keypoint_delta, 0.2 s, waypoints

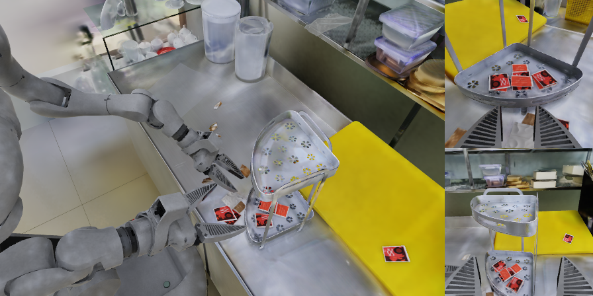R 12 665 359, 78 38 50, 53 3 -85, 119. L 47 883 569, 70 64 -32, -40 -1 -92, 50. Camera 983, 0 78 63, 100 0 0

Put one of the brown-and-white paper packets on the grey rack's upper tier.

L505523568485501485501500487
